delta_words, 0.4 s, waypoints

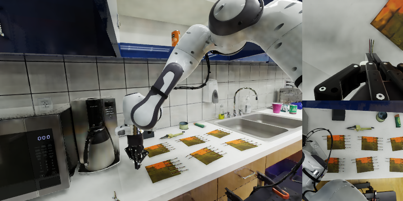R -85 383 535, 1 100 -3, 85 -3 -53, 5. Camera 424, -1 13 99, 100 5 0

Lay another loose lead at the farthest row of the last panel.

R right 8 down 2 away 20 tipaway 2 cw 21 close 5
